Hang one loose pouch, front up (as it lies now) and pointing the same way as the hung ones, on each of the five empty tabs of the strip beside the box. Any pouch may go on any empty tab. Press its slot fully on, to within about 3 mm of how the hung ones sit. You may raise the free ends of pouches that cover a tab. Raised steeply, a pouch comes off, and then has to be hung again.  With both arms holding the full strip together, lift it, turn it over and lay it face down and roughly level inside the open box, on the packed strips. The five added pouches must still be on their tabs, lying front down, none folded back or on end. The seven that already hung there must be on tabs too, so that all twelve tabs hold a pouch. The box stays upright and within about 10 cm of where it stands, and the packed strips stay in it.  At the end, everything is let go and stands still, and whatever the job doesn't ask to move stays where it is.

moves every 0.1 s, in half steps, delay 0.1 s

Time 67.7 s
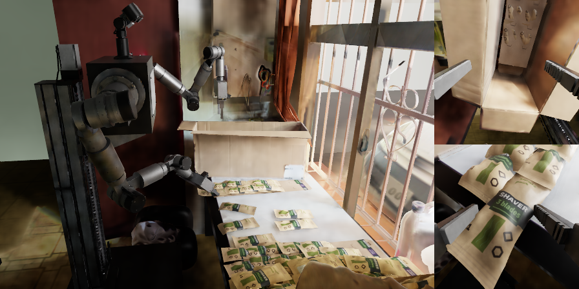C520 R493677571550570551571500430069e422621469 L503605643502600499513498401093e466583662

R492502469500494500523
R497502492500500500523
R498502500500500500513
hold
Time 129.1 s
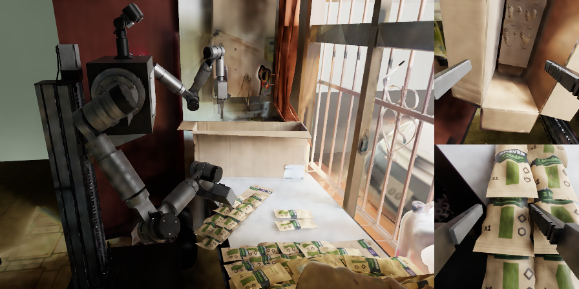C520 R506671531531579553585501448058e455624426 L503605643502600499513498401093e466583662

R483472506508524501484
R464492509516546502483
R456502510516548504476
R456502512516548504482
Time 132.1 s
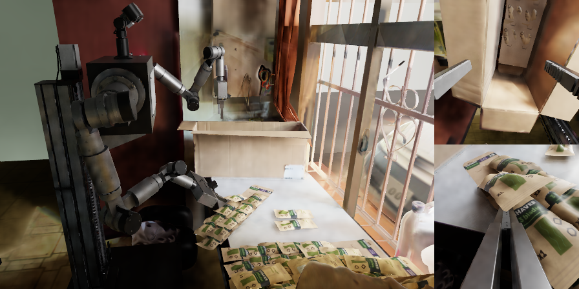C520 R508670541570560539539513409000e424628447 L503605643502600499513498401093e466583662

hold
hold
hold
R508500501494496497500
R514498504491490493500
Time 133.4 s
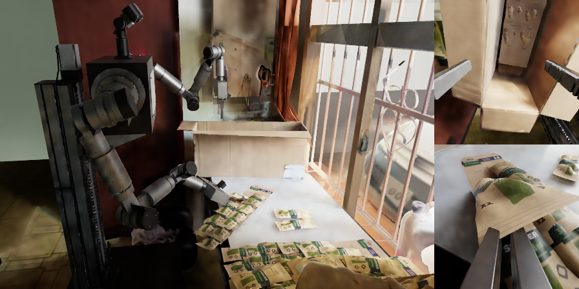C520 R518673545571558540551497414000e435628449 L503605643502600499513498401093e466583662

R500514500
R500514500
R500512500
R500510500
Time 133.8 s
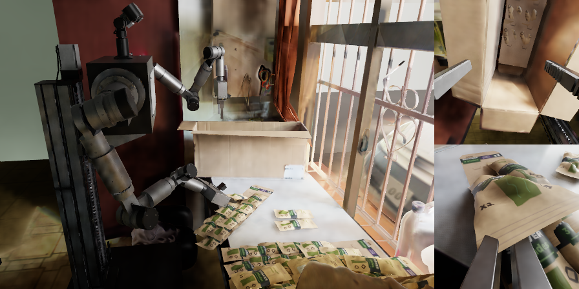C520 R518675545572557540551496414000e435628449 L503605643502600499513498401093e466583662

R500506500
hold
R498488500
R498474500
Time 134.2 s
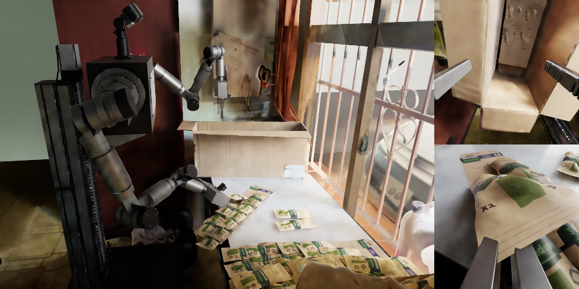C520 R518675546572557540551497414000e435628449 L503605643502600499513498401093e466583662

R489474494
R481474489
R472484486509508507500
R464494485518516513500
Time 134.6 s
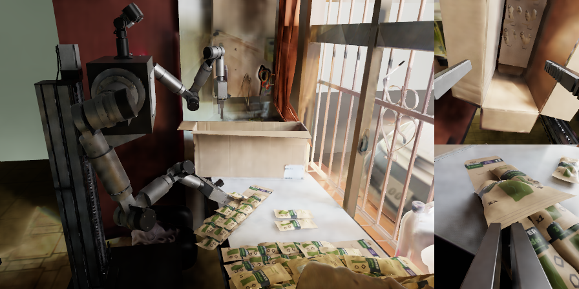C520 R515670544571557540550499413000e432628447 L503605643502600499513498401093e466583662

R469500488516514512500e451498501
R479500493511512510500e463496505
R488500496505506505500
hold
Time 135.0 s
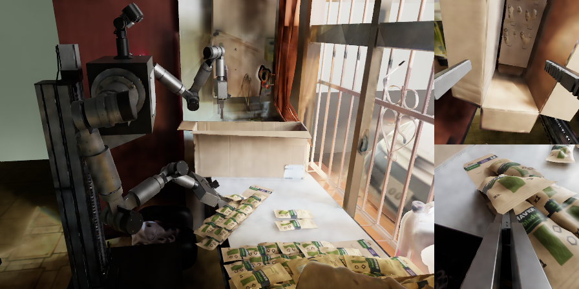C520 R510670542571559539541511409000e424628447 L503605643502600499513498401093e466583662

hold
hold
hold
R475506488
R453512475
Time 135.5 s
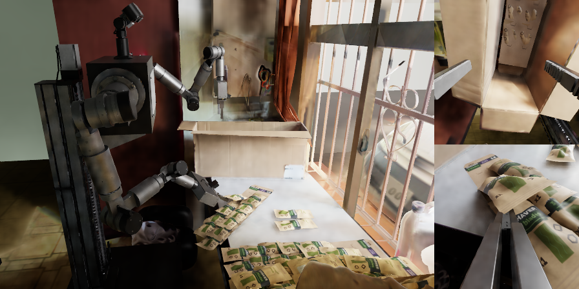C520 R508670541570559539541512409000e423628446 L503605643502600499513498401093e466583662

R448506470496492501500
R450498469490486503500
R468480469487480506514
R486460472484474510505
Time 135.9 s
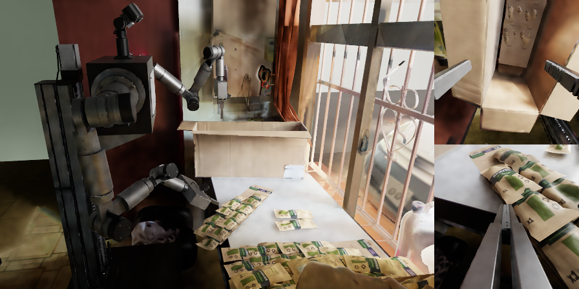C520 R498670535566562542548508413003e419628439 L503605643502600499513498401093e466583662

R543472480489494507506
R592488489495514503505
R616496492498524502516
R624500497498528502513e548492577
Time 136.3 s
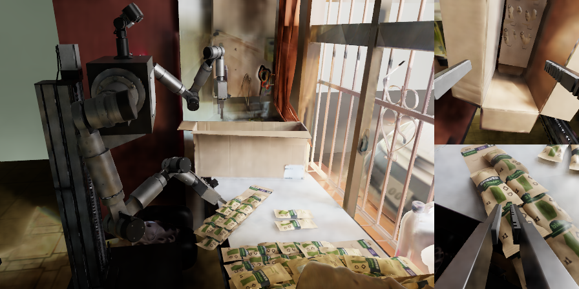C520 R510666531563568537548504412015e430628441 L503605643502600499513498401093e466583662

R624504495496528501517e551486580
R621500499498528500512
R625500499498530500517
R626500497498530502513
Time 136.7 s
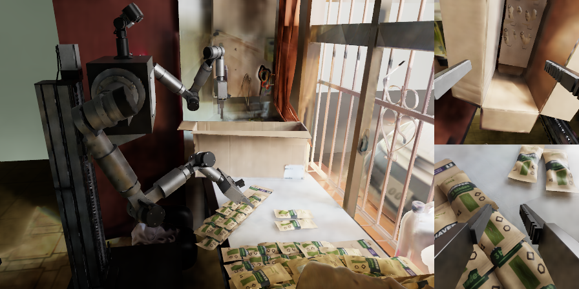C520 R537667529568570520527502404039e443625457 L503605643502600499513498401093e466583662

R626498497498528502517
R624502495498528502513
R599496500498522500511
R572492502498514500506
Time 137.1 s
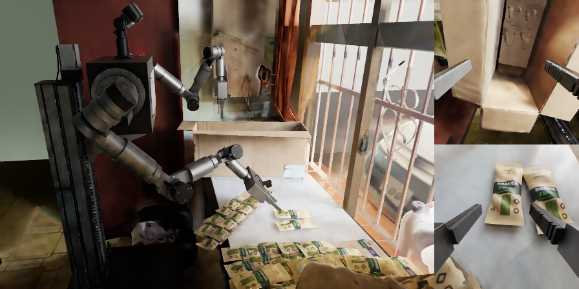C520 R563668528570571504505500400061e462615470 L503605643502600499513498401093e466583662

R538492501500506498500
R508498501
hold
hold
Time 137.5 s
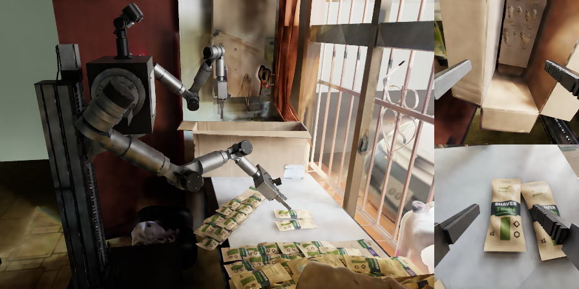C520 R570667528571570501501500400065e469609475 L503605643502600499513498401093e466583662

hold
R502522500500502502500
R504542499
R504548501
R502548500500502498500
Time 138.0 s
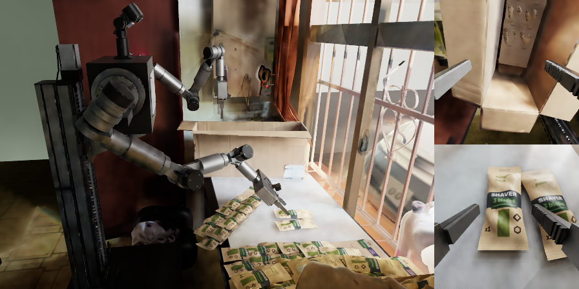C520 R570674528570572500499500400065e469608475 L503605643502600499513498401093e466583662

R502530500
R502512502
R500500500500500500500
R500500500
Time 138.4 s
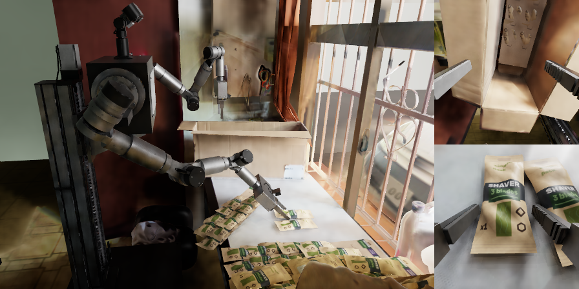C520 R570677528571571500498501400065e470607476 L503605643502600499513498401093e466583662

R501500496
R500492498
hold
hold
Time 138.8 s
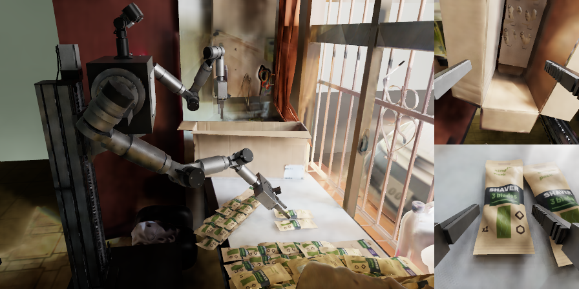C520 R570677528571571500499501400065e470607476 L503605643502600499513498401093e466583662

hold
R501500504
R501498508498498498500
R495470505
R488444502
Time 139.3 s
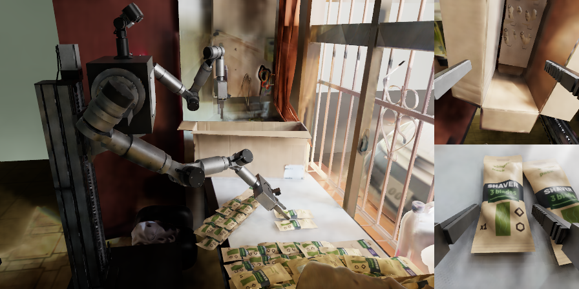C520 R570676528571571499499500400065e469607476 L503605643502600499513498401093e466583662

R485450504
R490466501
R494486499
hold
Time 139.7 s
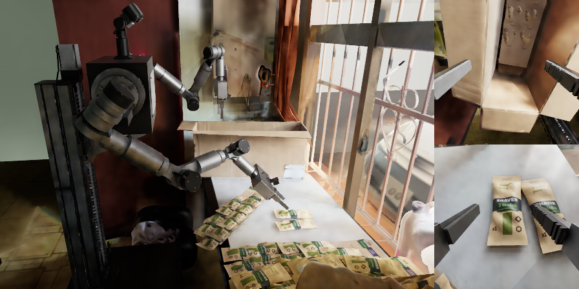C520 R568666529571570500500500400065e467609475 L503605643502600499513498401093e466583662

hold
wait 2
R510520497
R519542495
R517546496
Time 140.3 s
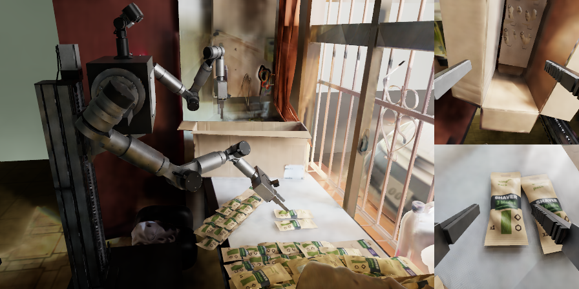C520 R569670528571571499499500400065e468609475 L503605643502600499513498401093e466583662

R508552497
R504534499
R500514502
R500504502500498500494
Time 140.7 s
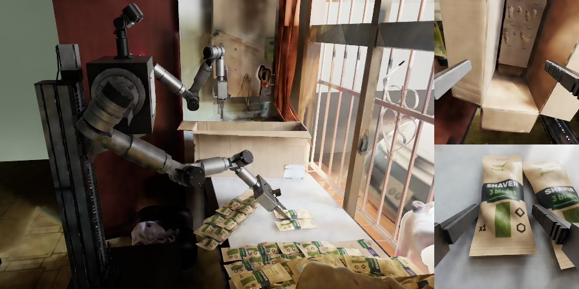C520 R571679527571571499499500400065e470607476 L503605643502600499513498401093e466583662

R500502500500498500494
R500500500500500500488
R500500500500500500488
R500500500500500500488
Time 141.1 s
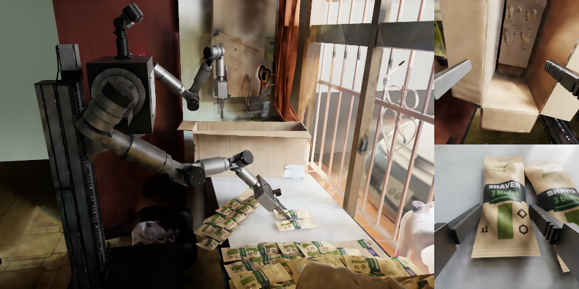C520 R571679528571570500500500400055e470607476 L503605643502600499513498401093e466583662

R500500500500500500488
R500500500500500500488
R500500500500500500488
R500500500500500500494
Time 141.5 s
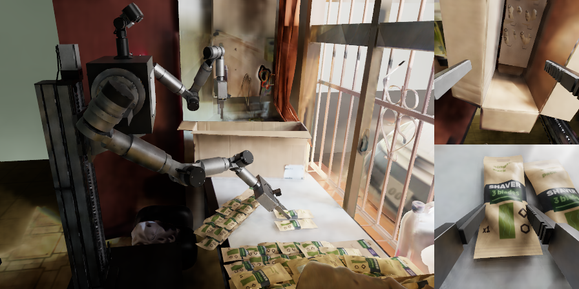C520 R571679528571570500500500400048e470607476 L503605643502600499513498401093e466583662

R500500500500500500494
R500500500500500500494
R500500500500500500504
hold
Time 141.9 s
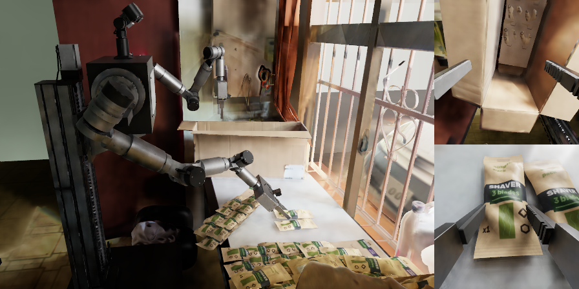C520 R571679528571570500500500400048e470607476 L503605643502600499513498401093e466583662

hold
R498472502
R498446502
R476442515500488502500
R454444528499474504500
R434470539499460506500
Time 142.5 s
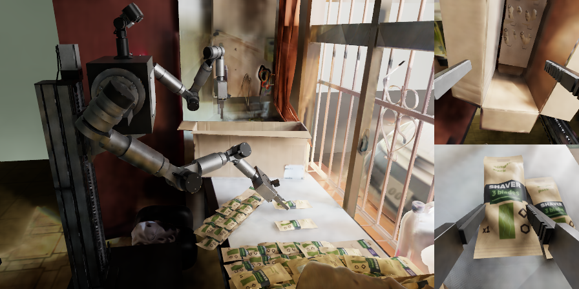C520 R567667531570571505508499400048e467611473 L503605643502600499513498401093e466583662

R421498543497450508500
R417506545497446508500
R421504547499446506500
R419504545499446508500
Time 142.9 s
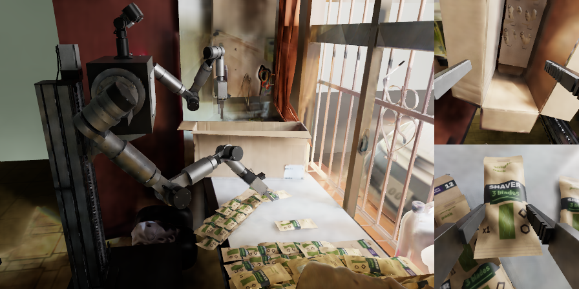C520 R551665541560574529545498411048e460618464 L503605643502600499513498401093e466583662

R419502545497446508500
R421504547497448506500
R419506547497450506500
R434514537497470506500
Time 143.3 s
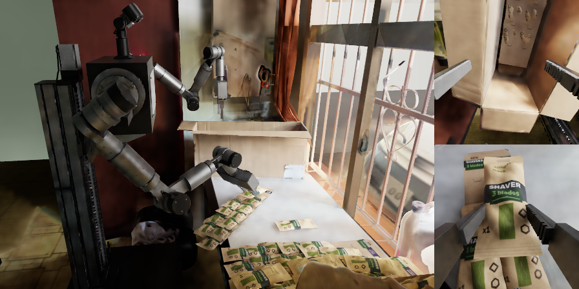C520 R532667551540578548577499436048e460620458 L503605643502600499513498401093e466583662

R451522530500492502500
R473514516e476506511
R492502503
hold
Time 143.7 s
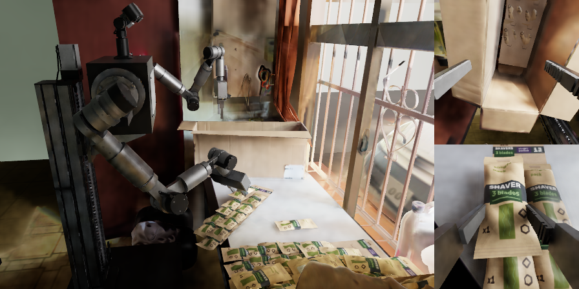C520 R524670556534579550582500443048e458621459 L503605643502600499513498401093e466583662

hold
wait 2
R503512506502504498500
R507524511505510497500
R503520506502508498500
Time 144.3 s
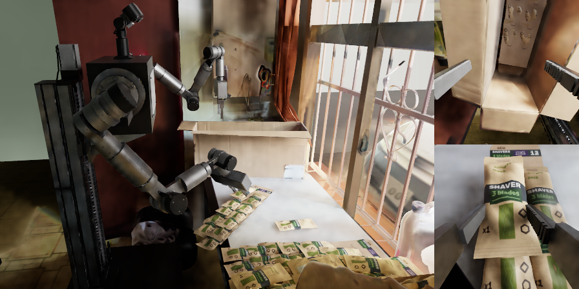C520 R525671557537578551581500441048e457621459 L503605643502600499513498401093e466583662

R499514504
R500506502
hold
hold
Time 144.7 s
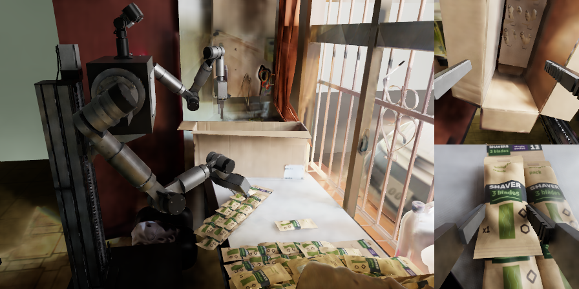C520 R525674557538578550580500439048e456621460 L503605643502600499513498401093e466583662

hold
R500502502
R498506502
R498506502
R498506502
hold
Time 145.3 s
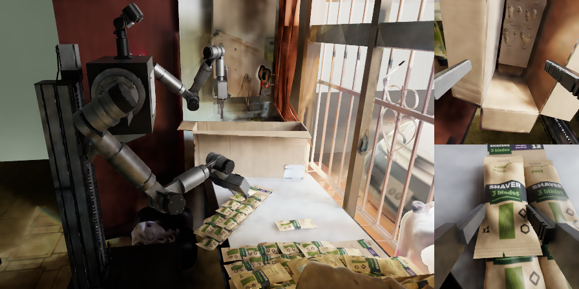C520 R525674558538577550580500439048e455621460 L503605643502600499513498401093e466583662

hold
hold
hold
R500500500500500500514
R500500500500500500510
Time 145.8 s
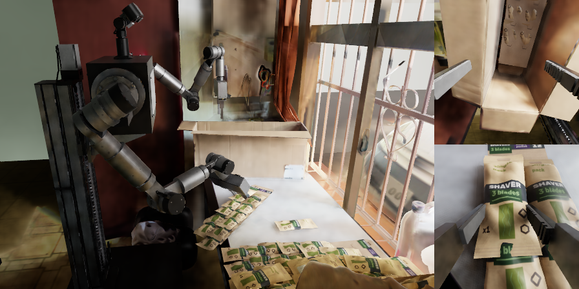C520 R525675558538577550580500439051e455621460 L503605643502600499513498401093e466583662

hold
hold
hold
hold
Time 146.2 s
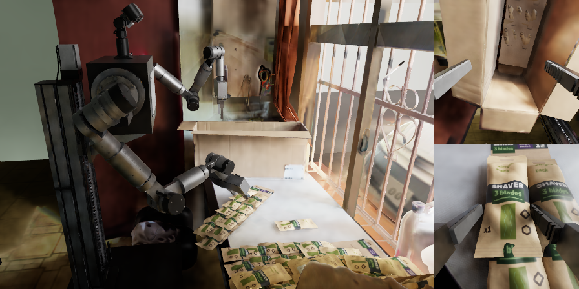C520 R525675558538577550580500439058e455621460 L503605643502600499513498401093e466583662

R500486500
R500472500
R500462500
R500456500
R529476538502492498463
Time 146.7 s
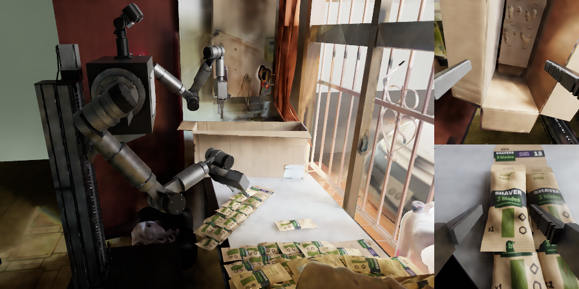C520 R524669558538578550580500440058e457620461 L503605643502600499513498401093e466583662

R558502577502484498463
R553510572502490500460
R538512558502498500466
R518508531500498498479
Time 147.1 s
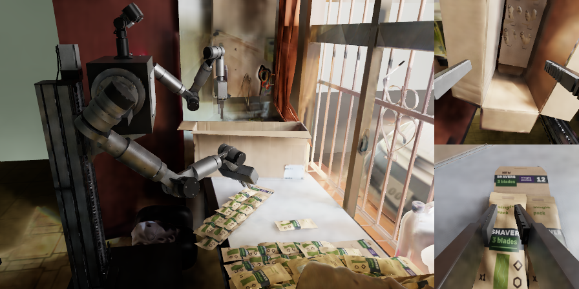C520 R534669570535577553583500445015e466613469 L503605643502600499513498401093e466583662

R503504506500498500492
hold
hold
hold
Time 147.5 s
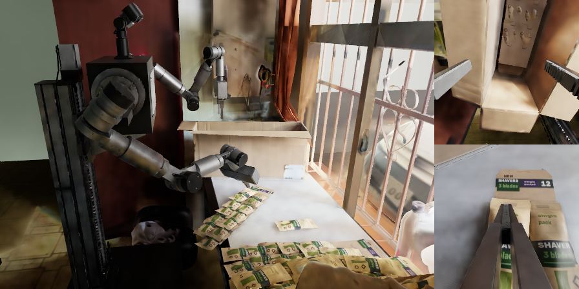C520 R535670572534577554584500446000e468611472 L503605643502600499513498401093e466583662

hold
R512504504
R521510507
R514516504
R504520501
R500520500
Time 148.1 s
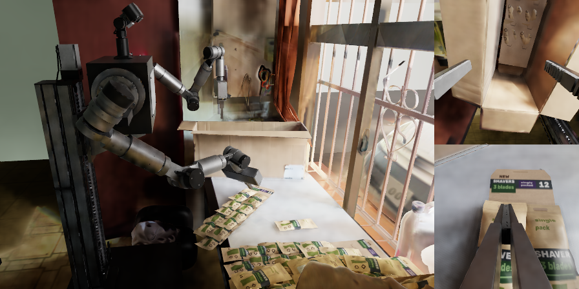C520 R538673573535577554584500446000e469609474 L503605643502600499513498401093e466583662

R498518500
R498518500
R500516500
R500508500
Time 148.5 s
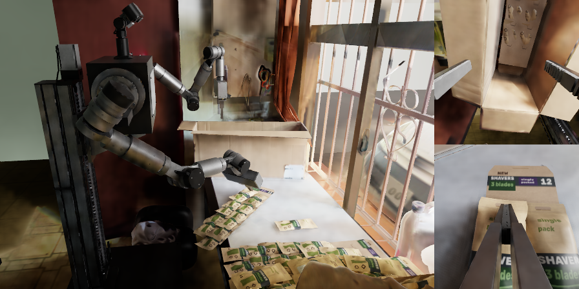C520 R539676574535576555584500445000e469609474 L503605643502600499513498401093e466583662

hold
R500488500
R502472502
R495460491500502500540
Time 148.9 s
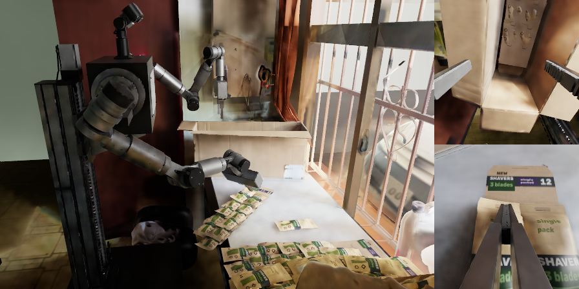C520 R538675574535577554584500446000e469609474 L503605643502600499513498401093e466583662

R487452480500500500540
R485462476498500500540
R486474474498500500540
R492488485500500500531
